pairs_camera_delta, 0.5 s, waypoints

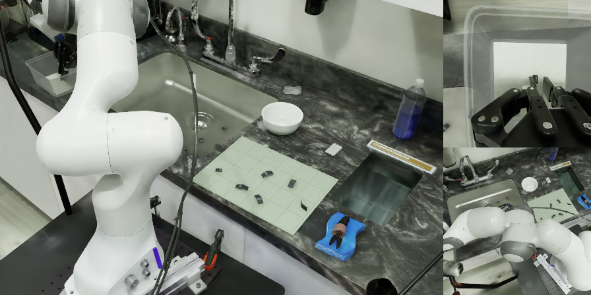R -517 -248 1554, -30 81 50, -69 -55 47, 19. Camera 830, 1 -78 -63

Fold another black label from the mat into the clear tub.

position x=+1 y=-2 z=-1 rotation rx=+0.2 ry=+0.3 rz=-0.4 grip=-1
